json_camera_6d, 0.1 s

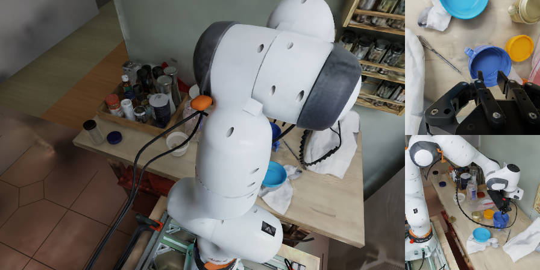R 295 -53 935, -12 59 80, -90 -40 16, 30. Camera 854, 0 -64 -77
{"arm": {"position": [0.295, -0.053, 0.935], "rotation": [-0.413, 0.702, -0.580, -0.902, -0.401, 0.157], "gripper": 0.030}}

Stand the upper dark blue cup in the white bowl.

{"arm": {"position": [0.315, -0.046, 0.952], "rotation": [-0.417, 0.705, -0.574, -0.899, -0.415, 0.144], "gripper": 0.030}}
